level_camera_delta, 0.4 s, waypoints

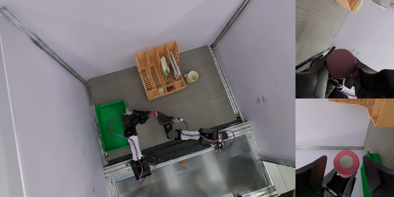R 87 1349 169, -28 -1 96, 1 100 1, 71. L 8 1352 166, 59 41 70, 0 -86 51, 40. Camera 1534, 0 98 20, 100 0 0

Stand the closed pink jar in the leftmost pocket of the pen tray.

R492500500500500500501 L500501500499500500460
